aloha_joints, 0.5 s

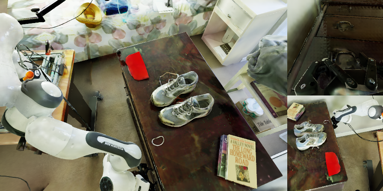R joints -59 93 28 -55 13 161 -93, 615 -483 -233, 57 6 -82, -27 95 -12, 71. Camera 568 -474 731, 2 46 -89, 100 -4 -1
[-1.029, 1.620, 0.488, -0.962, 0.219, 2.815, -1.622, 0.81]

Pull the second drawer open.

[-1.194, 1.376, 0.367, -1.389, 0.211, 2.926, -1.648, 0.35]
